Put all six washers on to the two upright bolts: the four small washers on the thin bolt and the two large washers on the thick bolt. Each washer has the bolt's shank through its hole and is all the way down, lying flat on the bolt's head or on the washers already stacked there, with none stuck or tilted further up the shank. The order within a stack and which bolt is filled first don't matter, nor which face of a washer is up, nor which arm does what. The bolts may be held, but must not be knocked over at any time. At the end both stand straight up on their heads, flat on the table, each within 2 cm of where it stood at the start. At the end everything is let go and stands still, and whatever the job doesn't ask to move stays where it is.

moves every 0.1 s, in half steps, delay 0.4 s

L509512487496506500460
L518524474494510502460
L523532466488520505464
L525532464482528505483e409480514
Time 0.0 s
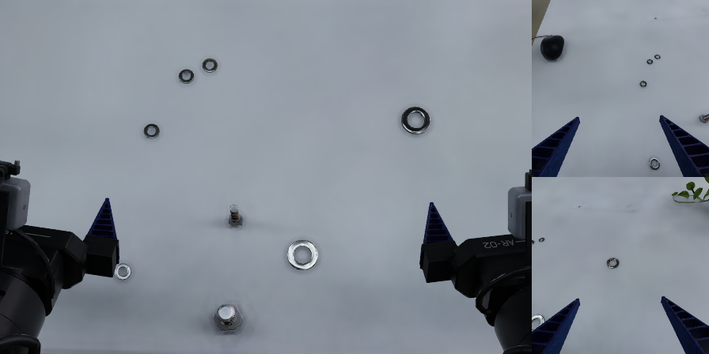C574 R559692299488557582599502513104e569650178 L447694300511558581599502485103e436650179

L523528466482530505494e402478526
L527528466482532505500
L523528468482530505500
L520526470484528505500
L518524476488524505500
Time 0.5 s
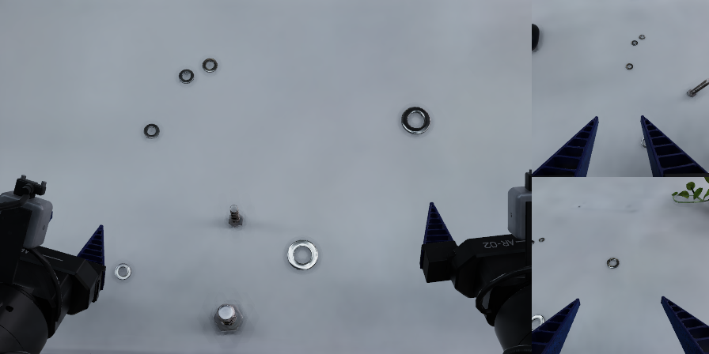C574 R559692299488557582599502513103e569650178 L452700293521566573595503470055e426648179

L514522479490518505500
L511520485492512503500
L509518487494508502500
L507516489
L507514491
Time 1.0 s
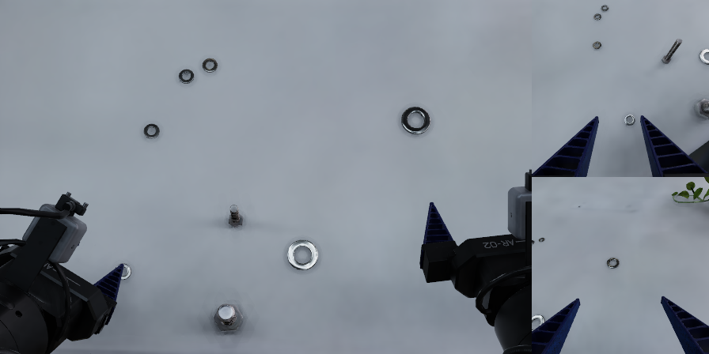C574 R559692299488557582599502513103e569650178 L457707285534575556585501448055e412644186

L506512496
L503512494
L502512496
L502512496
L502512498
